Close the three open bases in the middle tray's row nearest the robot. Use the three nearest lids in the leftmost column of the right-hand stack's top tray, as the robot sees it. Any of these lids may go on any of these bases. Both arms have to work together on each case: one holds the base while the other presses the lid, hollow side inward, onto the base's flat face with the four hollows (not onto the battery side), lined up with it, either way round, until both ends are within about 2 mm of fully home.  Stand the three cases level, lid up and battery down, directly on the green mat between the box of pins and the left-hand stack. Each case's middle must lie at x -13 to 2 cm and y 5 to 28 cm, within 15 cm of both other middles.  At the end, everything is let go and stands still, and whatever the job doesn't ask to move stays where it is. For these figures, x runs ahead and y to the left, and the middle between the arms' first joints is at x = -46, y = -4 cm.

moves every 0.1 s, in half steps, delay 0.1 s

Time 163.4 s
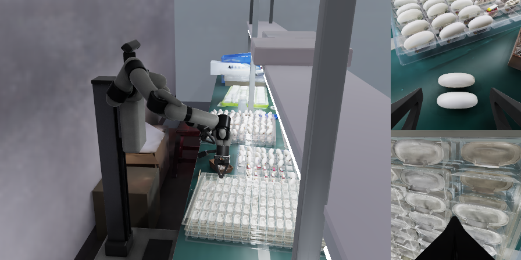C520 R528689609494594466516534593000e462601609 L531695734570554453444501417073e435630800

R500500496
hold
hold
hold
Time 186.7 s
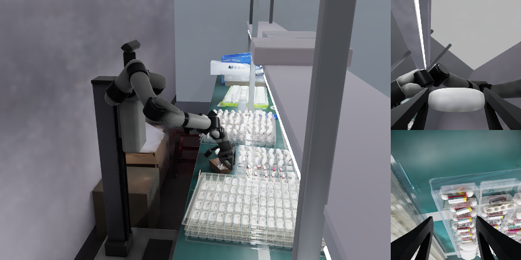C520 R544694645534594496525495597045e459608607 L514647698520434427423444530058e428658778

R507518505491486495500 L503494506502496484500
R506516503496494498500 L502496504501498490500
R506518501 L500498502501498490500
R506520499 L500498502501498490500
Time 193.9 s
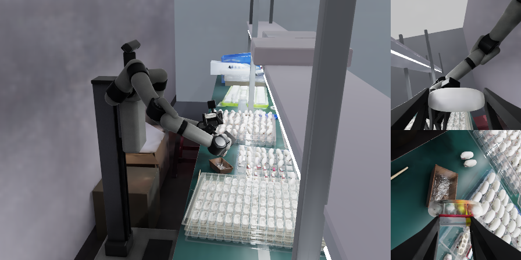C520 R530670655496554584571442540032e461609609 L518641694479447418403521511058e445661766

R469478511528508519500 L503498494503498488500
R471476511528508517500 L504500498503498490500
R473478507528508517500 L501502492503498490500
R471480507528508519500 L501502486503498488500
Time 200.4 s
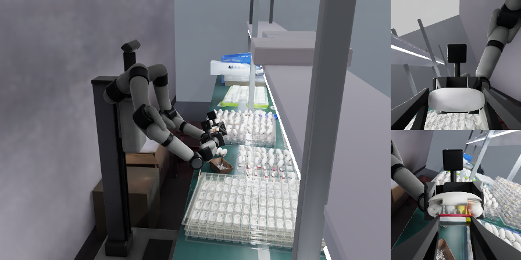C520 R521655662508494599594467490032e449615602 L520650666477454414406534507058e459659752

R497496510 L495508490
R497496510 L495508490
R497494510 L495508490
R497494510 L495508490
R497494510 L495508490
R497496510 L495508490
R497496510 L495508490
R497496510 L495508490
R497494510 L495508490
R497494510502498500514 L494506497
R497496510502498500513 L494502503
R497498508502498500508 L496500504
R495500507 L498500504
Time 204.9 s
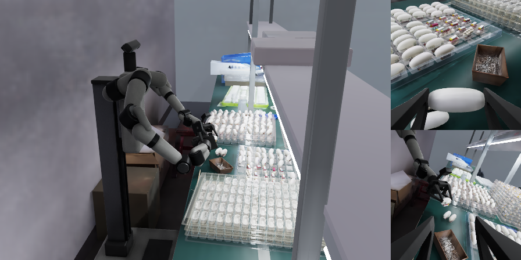C520 R511650642507492599594466491043e437612595 L525688728565534432428498431058e439620802

L495532529511486513500
L500534518509488511500
L504552524514480515500
L504538516509484511500
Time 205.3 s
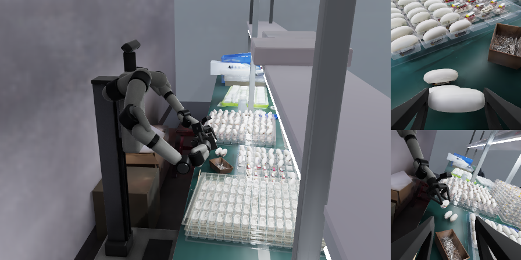C520 R511650642507492599594466491043e437613595 L525698735569548446438500421058e439621802

L505532510507488507500
L507540513509486509500
L503542506505490508500e501530488
L502530496
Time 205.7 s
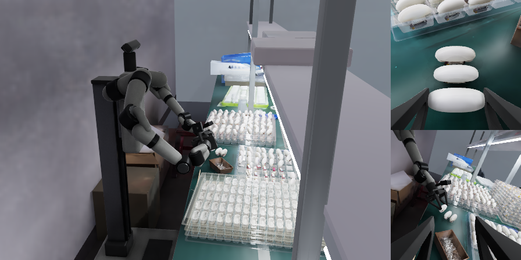C520 R511650642507492599594466491043e437613595 L525705738570555454445500417058e438625801

L505514493
L503508492
Re492508497 L501506494498502498517
Re492508497 L500506496500502500517
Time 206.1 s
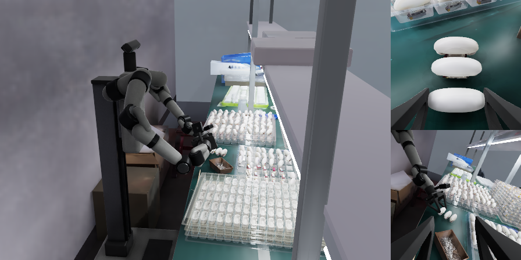C520 R511650642507492599594466491043e437613595 L526708738571555455446500416061e438628799

R496504500 L497502494500502500510
R496504500 L497500492
L497496492
L497492494
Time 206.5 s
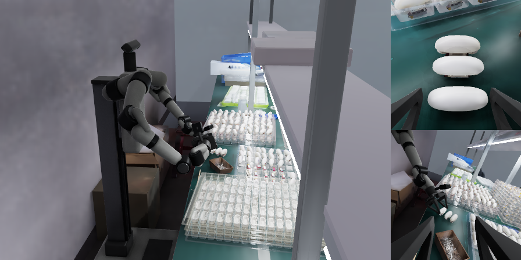C520 R511650642507492599594466491043e436614594 L526709739571555455446501416073e438628799

L494476499
L490464501e500466516
L492474503e497476512
L490482503
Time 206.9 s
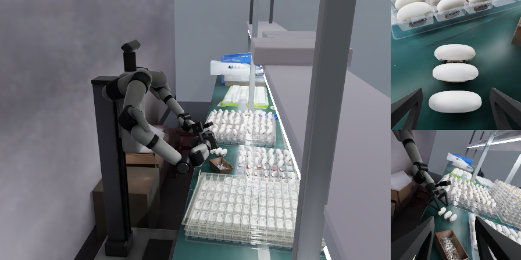C520 R511650642507492599594466491043e436614594 L526702738571553454445502417073e438624801

L486484501
L492476499
L494480501
L494482501
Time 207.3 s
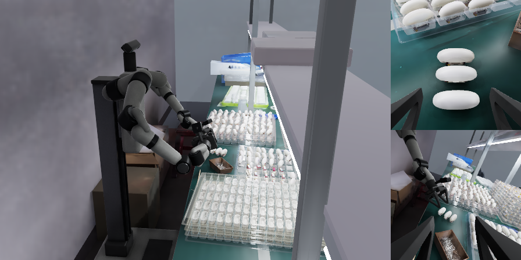C520 R511650642507492599594466491043e436614594 L524700739570555454445501416073e439620802

L498484500
L498486498
Re494510499 L498486498
Re492510497 L498486498
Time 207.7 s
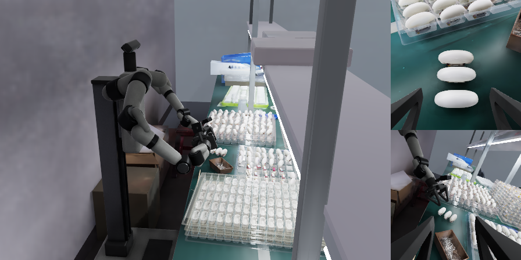C520 R511649642507492599593466491043e435614594 L524697739570555454445501417073e440616803

R498504500 L498486500
R498506500 L498490498
L500494498
hold
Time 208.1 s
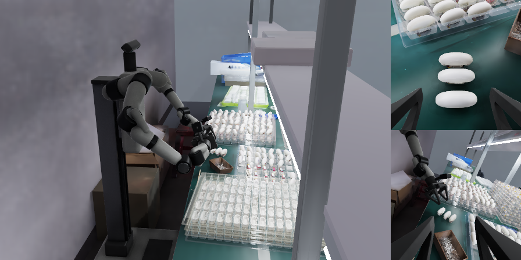C520 R511649642507492599594466491043e435615594 L524696740570555454445501417073e440615803

hold
hold
hold
hold
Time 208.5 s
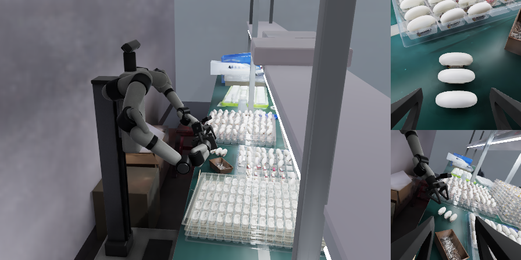C520 R511650642507492599594466491043e435615594 L523696740570555454445501416073e440615803

hold
hold
hold
hold
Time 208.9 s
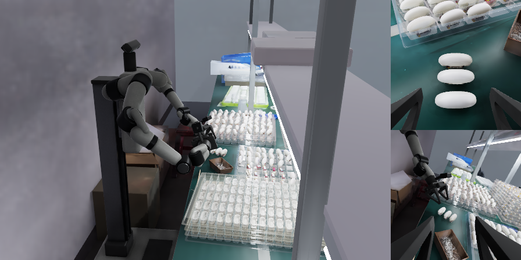C520 R511650642507492599594466491043e435615594 L523696740570555454445501416073e440614803

hold
hold
hold
hold
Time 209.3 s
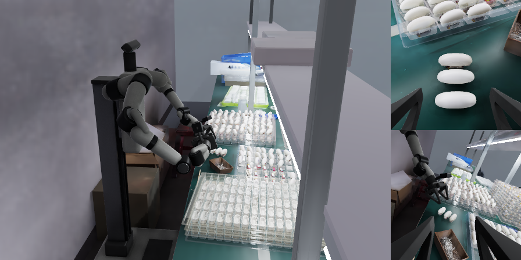C520 R511650642507492599594466491043e435615594 L523696740570555454445501416073e440614803

hold
hold
hold
hold
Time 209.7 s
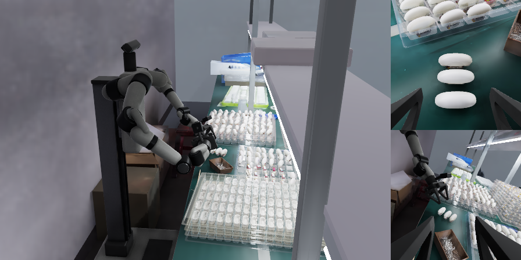C520 R511650642507492599594466491043e435615594 L523695740570555454445501416073e440614803

done
